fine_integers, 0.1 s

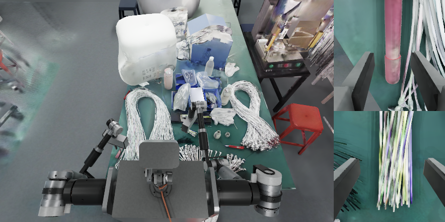R 522 -174 45, -1 -1 -100, 85 -53 0, 50. L 365 310 50, -13 4 -99, -34 -94 1, 30. Camera -147 -21 1301, 55 0 -84, 1 -100 0
52189,-17357,4472,27496,15155,-150,5031,36549,31039,5035,-30734,5425,2051,2980

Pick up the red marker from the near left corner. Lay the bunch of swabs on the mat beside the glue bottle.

52221,-17506,3895,27423,15259,-149,4998,36455,31137,4435,-30707,5439,2053,2990
